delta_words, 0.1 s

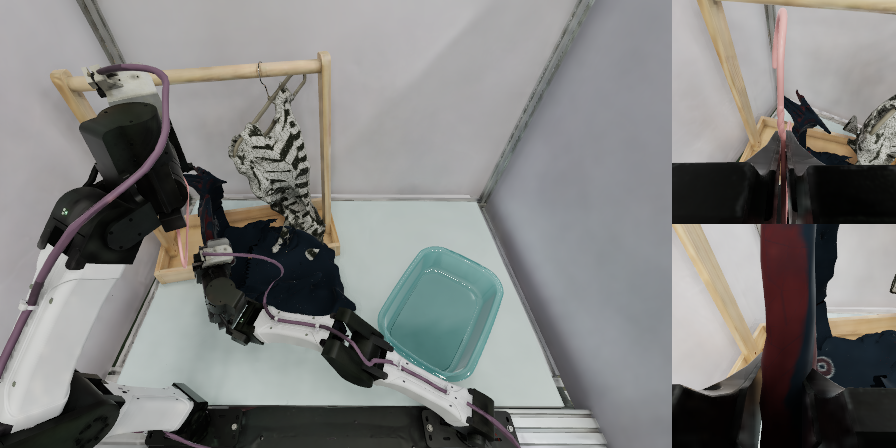R -326 604 461, -38 -22 90, 87 26 43, 23. L -299 286 432, -47 4 88, 88 3 47, 3. Camera 825, 0 74 67, 100 0 0

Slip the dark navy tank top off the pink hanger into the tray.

R right 8 down 10 away 26 tipnear 8 cw 2 tipleft 11 close 23 L left 18 up 8 near 17 tipaway 6 ccw 2 tipright 3 close 3
